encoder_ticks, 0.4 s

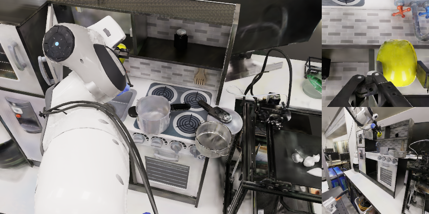R joints 25 3 -7 -104 -32 153 41, 718 209 794, 79 0 -62, 2 100 2, 51. Camera 51 -51 1294, 68 12 -73, 17 -99 0
2331,2083,1966,870,1680,3789,2515,51

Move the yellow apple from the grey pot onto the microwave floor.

2335,2199,1957,975,1534,3907,2634,11
